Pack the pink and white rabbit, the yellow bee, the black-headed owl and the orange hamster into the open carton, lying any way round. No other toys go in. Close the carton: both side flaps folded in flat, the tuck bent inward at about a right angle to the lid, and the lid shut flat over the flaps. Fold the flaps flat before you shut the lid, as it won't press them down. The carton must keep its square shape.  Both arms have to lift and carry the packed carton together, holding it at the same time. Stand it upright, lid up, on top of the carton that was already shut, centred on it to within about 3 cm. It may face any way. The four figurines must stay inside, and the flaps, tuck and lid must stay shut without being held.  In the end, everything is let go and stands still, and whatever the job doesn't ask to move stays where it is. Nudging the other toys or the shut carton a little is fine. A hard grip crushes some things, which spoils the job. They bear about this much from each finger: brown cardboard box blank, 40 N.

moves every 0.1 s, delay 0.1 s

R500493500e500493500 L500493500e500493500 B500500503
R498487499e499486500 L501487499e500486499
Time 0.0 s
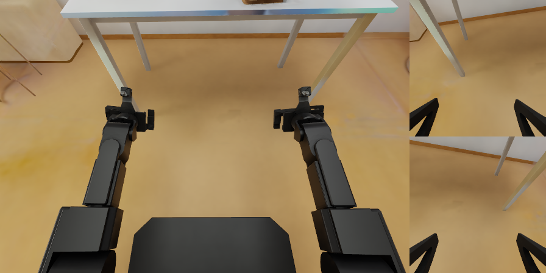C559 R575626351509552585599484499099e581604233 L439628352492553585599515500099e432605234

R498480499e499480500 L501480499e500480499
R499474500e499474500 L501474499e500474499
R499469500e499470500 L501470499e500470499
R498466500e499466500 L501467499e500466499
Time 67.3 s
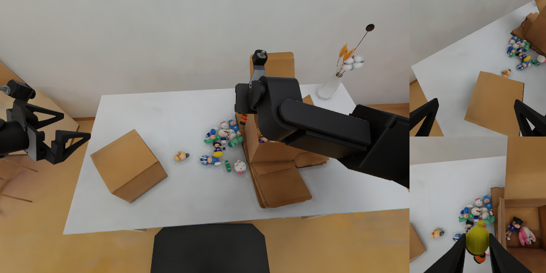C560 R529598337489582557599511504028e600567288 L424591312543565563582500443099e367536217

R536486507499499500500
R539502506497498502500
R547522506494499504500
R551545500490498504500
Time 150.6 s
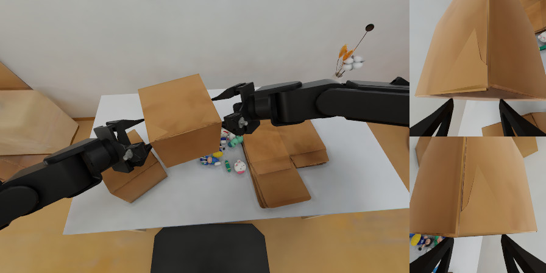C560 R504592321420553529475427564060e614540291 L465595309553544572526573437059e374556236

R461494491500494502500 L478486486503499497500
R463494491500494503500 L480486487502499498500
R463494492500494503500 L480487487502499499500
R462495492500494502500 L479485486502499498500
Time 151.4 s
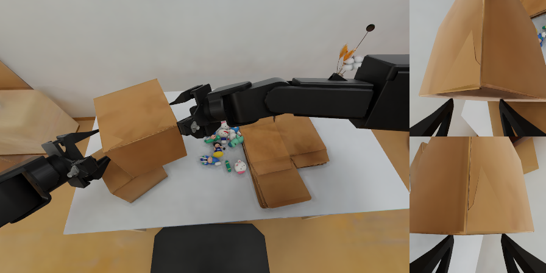C560 R480592318417551521470426561060e594545302 L442594301546543578532574441059e366533229

R463494491500494502500 L478491491502500500500
R462496492500495502500 L476491491502499499500
R469496491500495502500 L485493492
R475499491500497501500 L489496494
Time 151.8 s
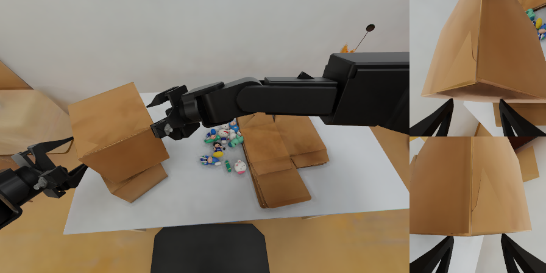C560 R467592316415550517468426559060e583547306 L430594298541542581535575443059e365521231

R476501493 L489495495502502498500
R471502490 L484499494
R474505489499497502500 L485502495
R483509491498498502500 L494504497
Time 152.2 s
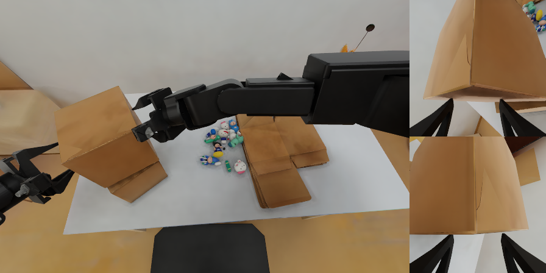C560 R459593315415550516467425558060e576549308 L423596296541541581536575444059e365516234

R490513492 L500506499
R494514494 L505506500
R496512497 L507505500
R497509498 L506502501
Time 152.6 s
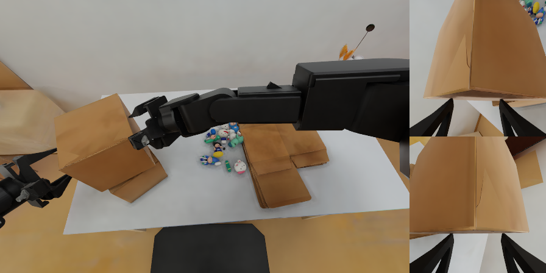C560 R457598314415550514466426558060e572551308 L420601294541543581534575443059e365518233

R497505498 L507497502
R497506497 L506499502
R497507496 L505500502
R497509496 L505502502
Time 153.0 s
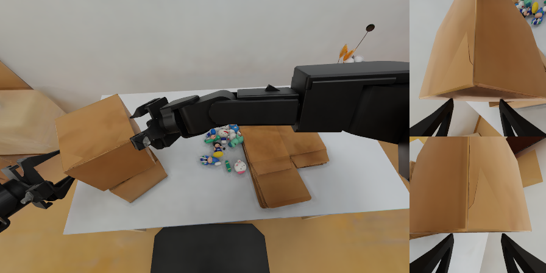C560 R457599315415550515467425558060e572552307 L421602294542542581534575443059e365521231

R497510495 L504502502
R497508495 L504499503
R497507494 L503496503
R498506494 L503495504
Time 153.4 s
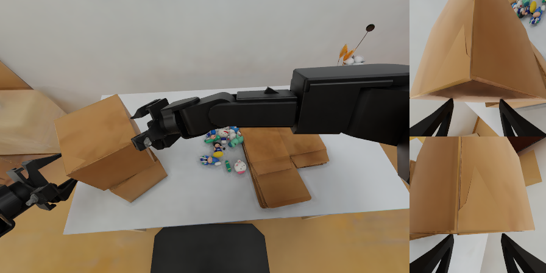C560 R457600315414549515468425558060e572553307 L421605294542542580534575443059e365523230

R498506494 L503495504
R498506494 L504494503
R498506495 L504494503
R498506494 L504494503
R498506495 L504494503
R498506494 L504494503
R498506494 L504494503
R498506494 L504494503
R498506494 L504494503
R498506495 L504494503
R499506495 L502494502
R501506496 L501494502
R505506499 L497495499
R510506502 L493495496
R519505507 L487493492
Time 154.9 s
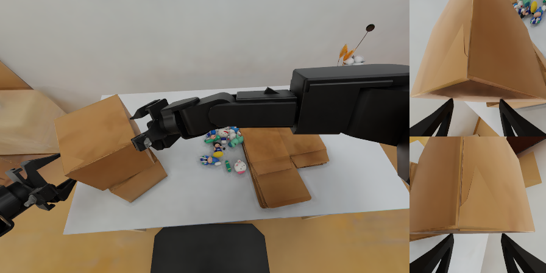C560 R456600314413548514468425558060e572553307 L420604294543540581535575444059e365523231

R526504512 L480493489
R537496517500503498500 L472491479497501503500
R543488521501503498500 L468486473497501503500
R539481520502503498500 L472487472496503504500
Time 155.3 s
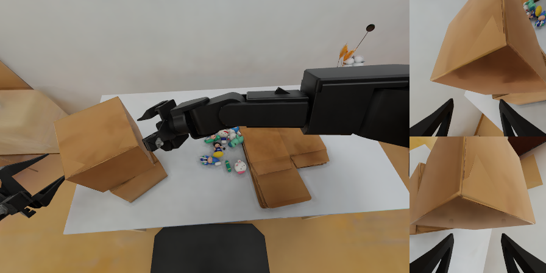C560 R463600313413548511467426559060e578552306 L413599289543536583538576447059e365516236

R533480520502503499500 L477488478497502503500
R520486515 L488493487497501502500
R514493514501503499500 L497498495497502502500
R509496513501503499500 L501497500
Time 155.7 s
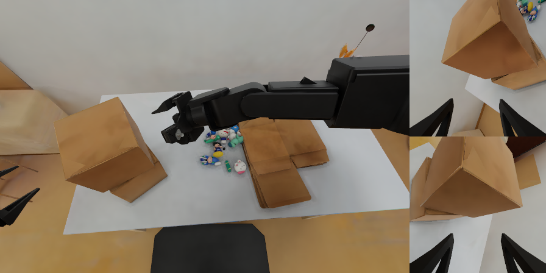C560 R471596315413549511466426558060e586547305 L405596281543539581535575445059e367507244

R508495513501503499500 L500497501
R508496514501503499500 L500497501
R508496514502503499500 L500497501
R508497513502502499500 L500497501
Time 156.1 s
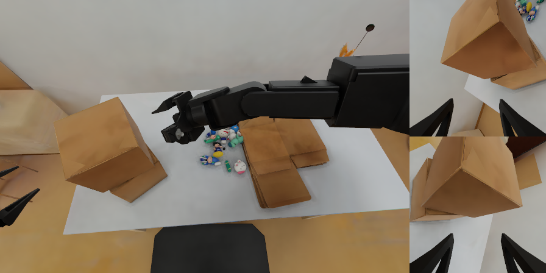C560 R471595316413549511466426558060e586547305 L405596281544540581535575444059e367507244

R506500508
R503501505
R501501503
R501501503
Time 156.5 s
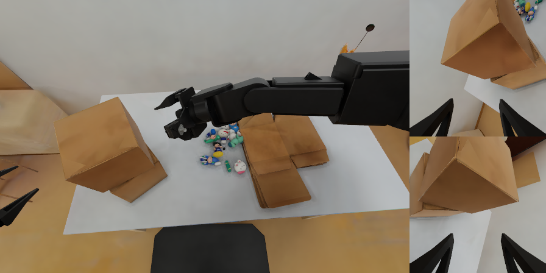C560 R473594318414549513466426558060e587546305 L405596281544541580534575443059e368506245

R501501503
R501500502
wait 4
R515515495497506495495
R530530491494511491495
